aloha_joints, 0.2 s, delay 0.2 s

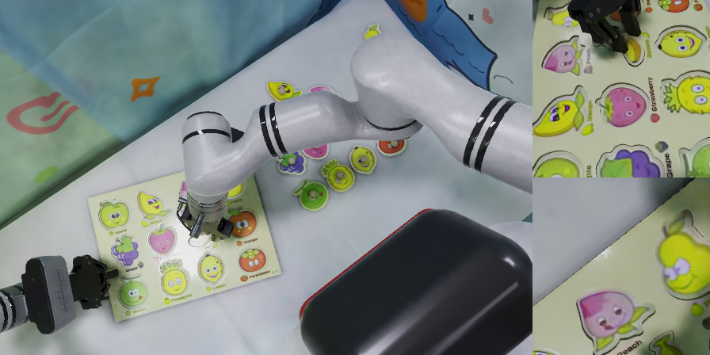R joints 82 121 -137 -44 -99 -65 296, 266 97 23, -12 23 -97, -85 -53 -3, 24. L joints -35 -91 89 32 108 89 -43, 308 273 18, -10 -49 -87, -90 42 -13, 0. Camera 164 45 864, 14 -10 -99, -61 -80 0
[-0.617, -1.588, 1.545, 0.555, 1.888, 1.558, -0.754, 0.00, 1.429, 2.114, -2.398, -0.770, -1.723, -1.139, 5.175, 0.37]

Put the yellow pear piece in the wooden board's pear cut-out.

[-0.617, -1.588, 1.546, 0.555, 1.888, 1.558, -0.754, 0.00, 1.425, 2.064, -2.395, -0.868, -1.725, -1.166, 5.220, 0.37]
